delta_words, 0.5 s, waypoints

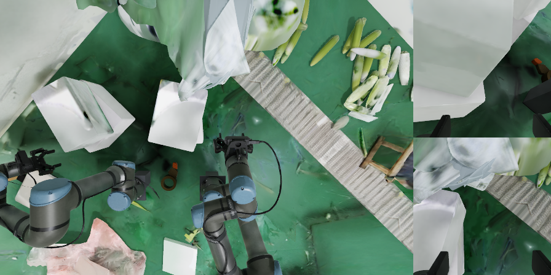R 98 881 -78, -1 87 49, 100 1 0, 88. L -813 1152 -227, 64 75 15, 57 -33 -76, 87. Camera 1565, 0 99 -10, 100 0 0

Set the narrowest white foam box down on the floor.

L left 6 down 14 near 15 tipaway 3 cw 2 tipright 2 open 1
